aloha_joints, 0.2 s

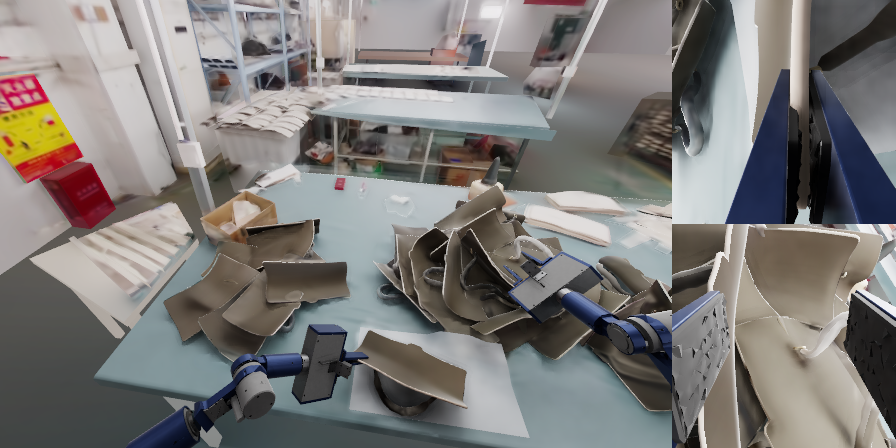R joints -99 47 104 -116 30 44 -31, 635 -494 220, 92 -7 -38, 24 -68 69, 49. L joints -90 -93 145 -93 -14 40 80, 456 -65 61, 34 -77 -54, -63 24 -74, 2. Torso joints 600. Base. Camera 114 2 753, 79 0 -61, 0 -100 1
[-1.572, -1.624, 2.527, -1.623, -0.244, 0.696, 1.395, 0.03, -1.727, 0.815, 1.814, -2.028, 0.519, 0.760, -0.533, 0.57, 0.600, 0.000, 0.000, 0.000]

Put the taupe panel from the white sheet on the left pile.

[-1.568, -1.627, 2.522, -1.624, -0.244, 0.698, 1.399, 0.00, -1.727, 0.815, 1.814, -2.028, 0.519, 0.760, -0.533, 0.56, 0.600, 0.000, 0.000, 0.000]
